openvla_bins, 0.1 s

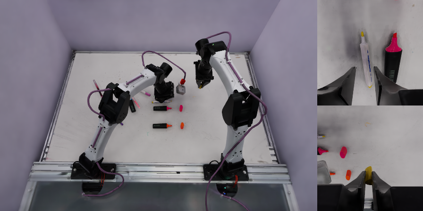R 204 -102 945, 1 29 96, 100 1 -1, 12. L 21 -38 1067, 35 45 82, -2 88 -48, 30. Camera 954, 0 -48 -88

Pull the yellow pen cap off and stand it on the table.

128 128 128 128 128 128 0 121 122 125 130 130 134 122
